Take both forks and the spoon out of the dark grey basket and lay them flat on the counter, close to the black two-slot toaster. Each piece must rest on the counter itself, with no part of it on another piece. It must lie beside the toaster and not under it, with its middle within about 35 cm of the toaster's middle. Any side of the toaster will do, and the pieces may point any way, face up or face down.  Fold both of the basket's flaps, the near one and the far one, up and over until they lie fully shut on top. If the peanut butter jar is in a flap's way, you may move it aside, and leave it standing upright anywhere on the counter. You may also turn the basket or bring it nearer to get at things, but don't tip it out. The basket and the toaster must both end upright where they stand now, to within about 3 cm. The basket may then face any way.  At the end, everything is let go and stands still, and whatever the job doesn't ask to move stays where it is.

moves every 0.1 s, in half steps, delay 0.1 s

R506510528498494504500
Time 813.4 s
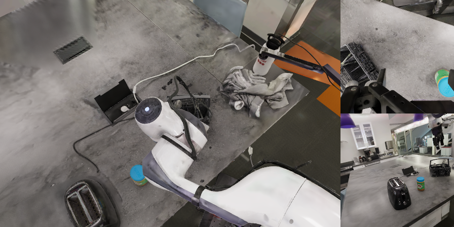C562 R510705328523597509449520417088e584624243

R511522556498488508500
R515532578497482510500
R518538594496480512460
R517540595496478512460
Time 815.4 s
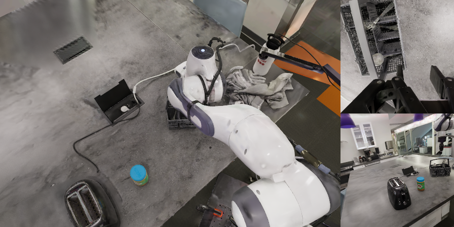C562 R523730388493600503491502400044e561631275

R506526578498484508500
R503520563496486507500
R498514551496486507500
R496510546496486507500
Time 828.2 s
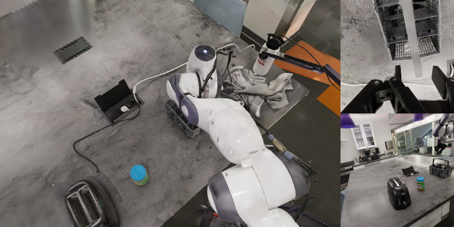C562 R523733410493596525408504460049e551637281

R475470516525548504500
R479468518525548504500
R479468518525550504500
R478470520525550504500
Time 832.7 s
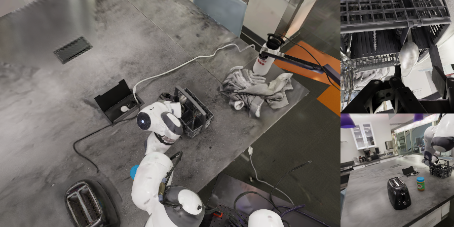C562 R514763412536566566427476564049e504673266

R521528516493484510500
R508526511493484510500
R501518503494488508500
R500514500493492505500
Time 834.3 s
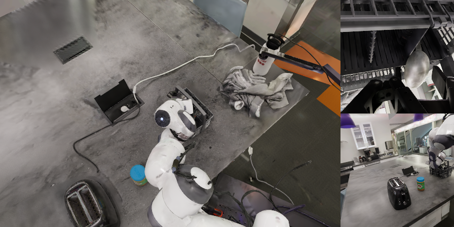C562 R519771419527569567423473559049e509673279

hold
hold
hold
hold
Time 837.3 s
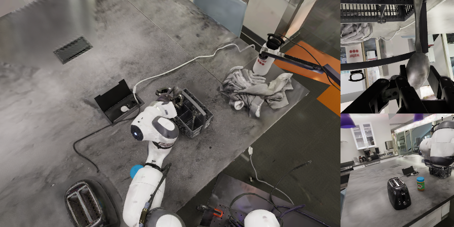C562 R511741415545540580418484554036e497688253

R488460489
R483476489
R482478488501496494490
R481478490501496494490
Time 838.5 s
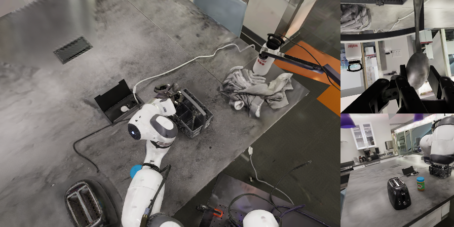C562 R510734413546538580417487554036e497685250

R499500506
R499500506
R497500505
R497500505
R495500504
R495500504
R496500503
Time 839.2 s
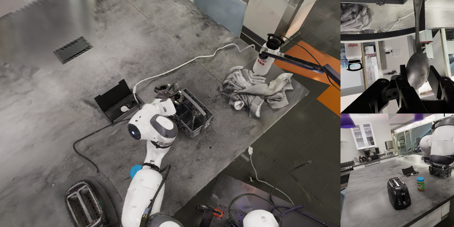C562 R510734413546538581416487553036e497686250

hold
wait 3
R502512471494502508490
R505522444484502512490
R507532415477502517490
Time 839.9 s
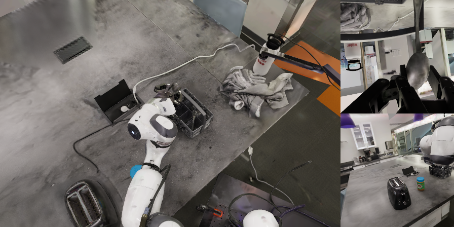C562 R509734413546538581417487553036e497685250

R506534412476502519490
R505542396470500522490
R506550390465500522490
R511554381462500525490
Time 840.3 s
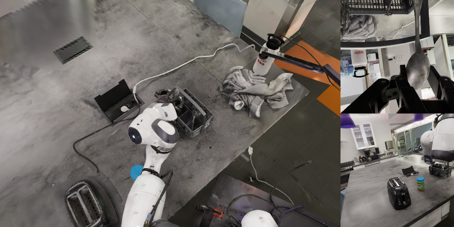C562 R510736405544544578418485555036e499679244

R507550397465500522490
R507552393464500521490
R507552388464500521490
R509556380461500522490
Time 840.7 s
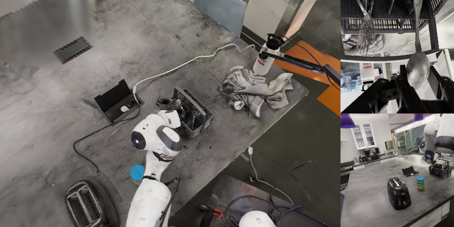C562 R511741392540557572420484557036e504667238

R508548396465500520490
R508546391464500521490
R507546388463500523490
R508550379460502524490
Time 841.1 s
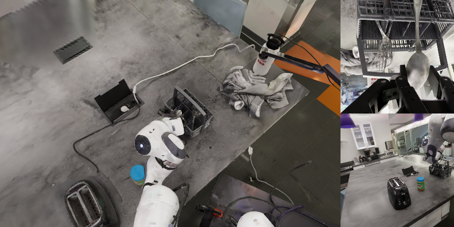C562 R512745382536566566421484559036e510658235

R506544395465500520490
R503548393464500521490
R500552389463500523490
R500556380461500527490
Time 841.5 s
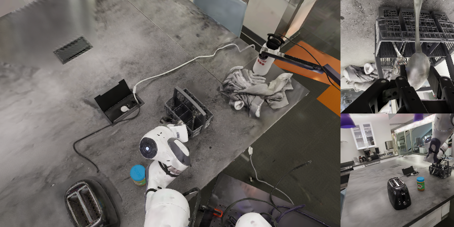C562 R513750370531576557423485561036e517649233

R498548397465500522490
R495550395464500524490
R489554392461500527490
R488558387460500528490
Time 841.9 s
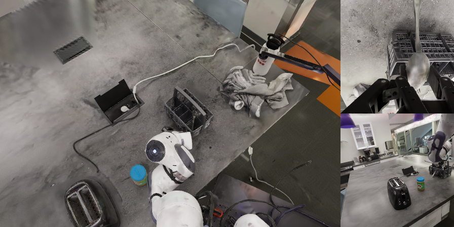C562 R513755359524585548425485564036e526641233

R482564381458500532490
R475568380457500534490
R474566387458500532490
R464566393459500535490
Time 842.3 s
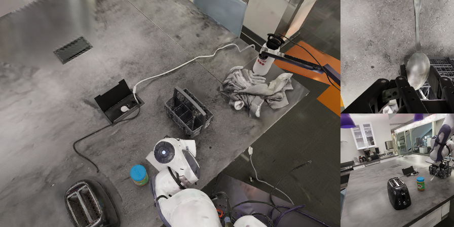C562 R511762346514593535427486567036e536634236

R458566396460500537490
R456560408464500538490
R449562414465500540490
R444562418466502543490
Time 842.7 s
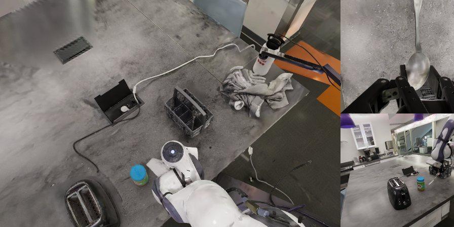C562 R507771333500598517431488571036e545629247

R447550429469502540490
R445550430472502540490
R444554431473502538490
R444554436477502535490
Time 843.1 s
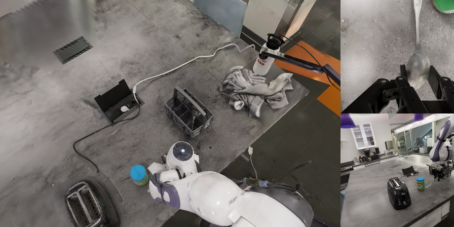C562 R500780323483598503435486575036e547630256

R455564449482500525490
R464568461485498515490
R472568472488496510490
R479552480491496504490
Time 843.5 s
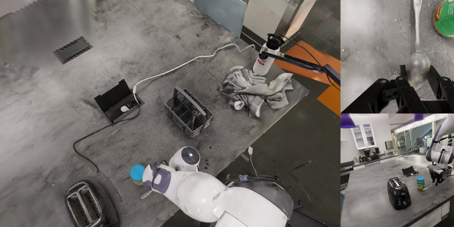C562 R496787318473596498438484577036e541633259

R483544484494496503490
R485538485495498504490
R485534485495498504490
R488532484495498504490
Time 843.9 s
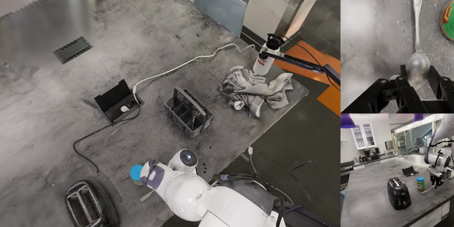C562 R495793317472596497438485577036e534637260

R490528485495498504490
R490526485495498504490
R490526485494498503490
R488524484494498503490
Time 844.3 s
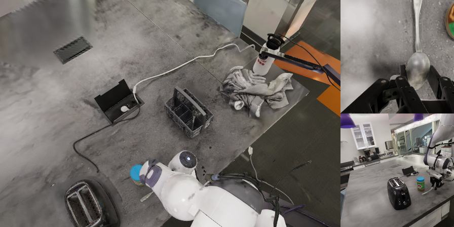C562 R494797317472596497437485577036e530639261

R490520485495498504490
R490514485495498504490
R490508485495498504490
R490504485495498504490
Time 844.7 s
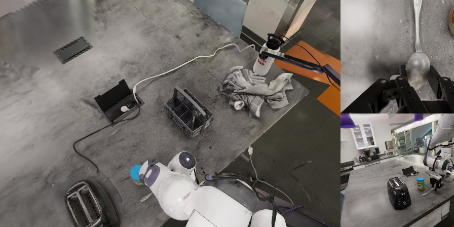C562 R494799317473596496437485576036e528641261

R491504484495498504490
R492504485495498504490
R496502486
R498502492
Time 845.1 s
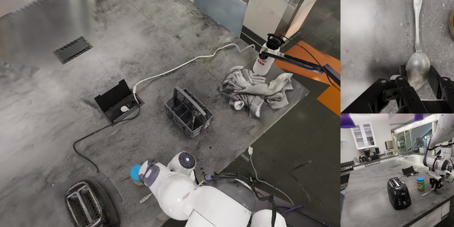C562 R493799316472596495437485576036e528641262

R500500496
hold
hold
hold
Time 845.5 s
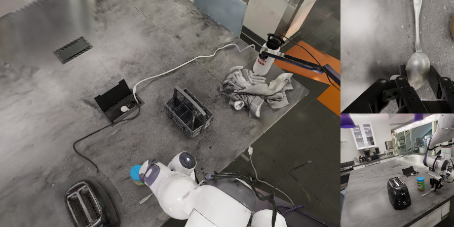C562 R493799315471596494437485576036e528641262

R501498498500500500520
R501498498500500500520
R501498498500500500520
R501498498500500500513
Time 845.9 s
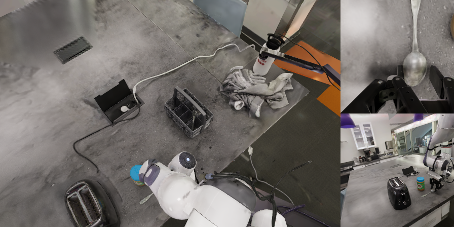C562 R493799315471596494437485576047e528641262

hold
hold
hold
hold
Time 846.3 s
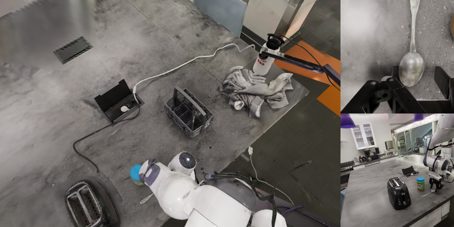C562 R493799315471596494437485576056e529641262

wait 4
R508454506
R514410512
R525382543501502494500
R531366569502504492500
R534372589503506490500
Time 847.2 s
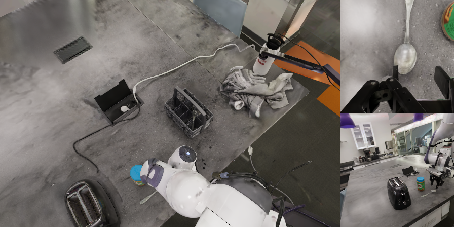C562 R495791320474596494435487575056e536636262

R534386598504506488500
R535400600500506487484
R531406607501506485484
R529408615502506483487
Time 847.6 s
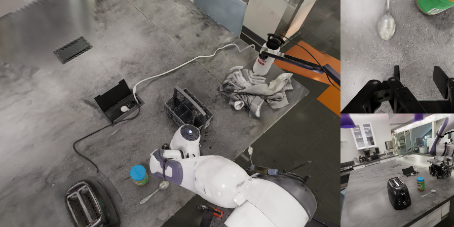C562 R502772336480598496435490575043e551629262

R528408622504506480500
R533410626504504480500
R535412630505504478500
R540424621506504480500
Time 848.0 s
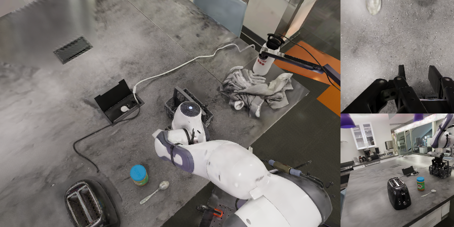C562 R506760351484599496435492576040e555629264

R544438614506504480500
R546448606507504479500
R535466580506502480500
R538470577505500482500
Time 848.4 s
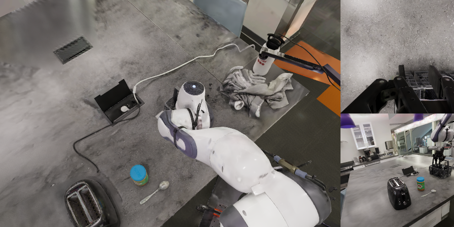C562 R511750364487599498437493577040e554629266

R542470579507500483500
R551464588506500485500
R541472572506500485500
R547474573504498488500
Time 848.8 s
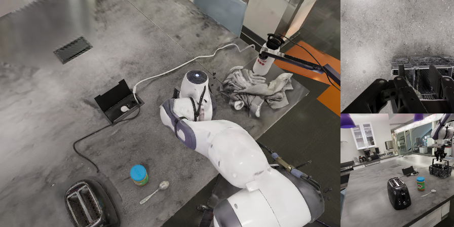C562 R517746373490600500437494578040e552631268

R551476575506498489500
R559474581506498492500
R542482566504500493500
R544486562504500497500
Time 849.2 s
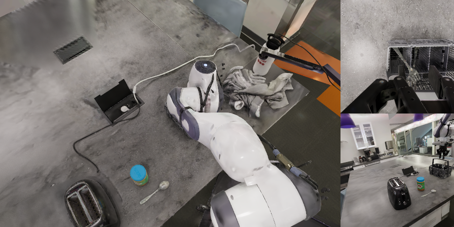C562 R526742382492600502437493577040e551632271

R548490564504500500500
R556492569
R545494556503500499500
R546498558503500499500
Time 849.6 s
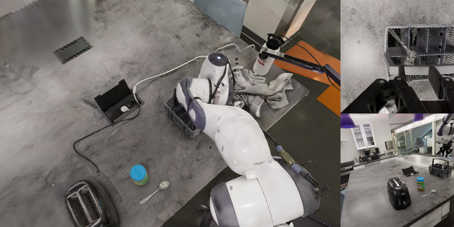C562 R536739390489599504438490578040e552633275

R547504561504500502500
R551506566504500502500
R544508558
R530522550500498500500
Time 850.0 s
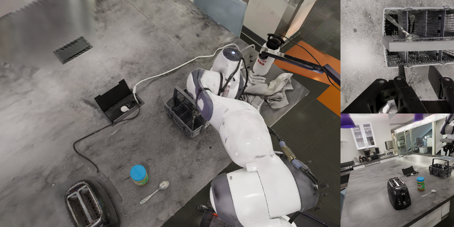C562 R543739396486599506439486578040e552635278

R516532542497498501500
R507540538
R508540536496498498500
R505536532
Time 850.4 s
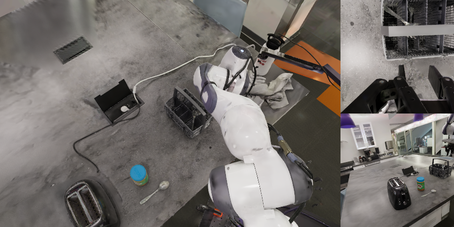C562 R548742400482598506440485578040e552637283

R502530530496498498500
R501524528
R499522527
R500522525496498498500
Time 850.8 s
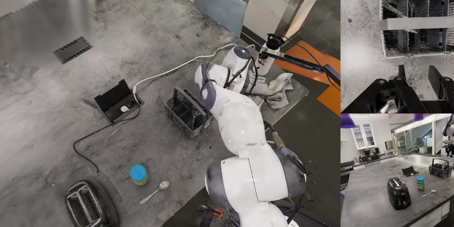C562 R549746402482598505440485578040e551640286

R501524523
R500520521
R497516519
R493512517
